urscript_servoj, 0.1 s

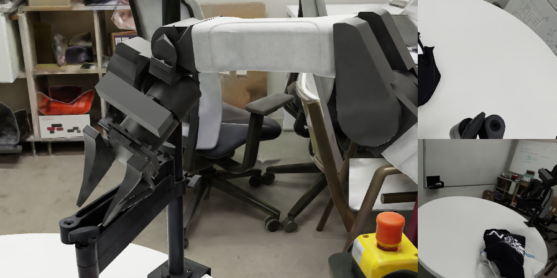R joints 31 143 135 -66 -52 -99, 417 375 134, -25 76 -59, 73 56 41, 39. Camera -263 527 523, 84 -38 -39, -42 -91 0
servoj([0.5411, 2.4976, 2.3620, -1.1439, -0.9045, -1.7360])
rq_move(120)

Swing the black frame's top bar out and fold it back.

servoj([0.5378, 2.5247, 2.3605, -1.0832, -0.9108, -1.7482])
rq_move(140)
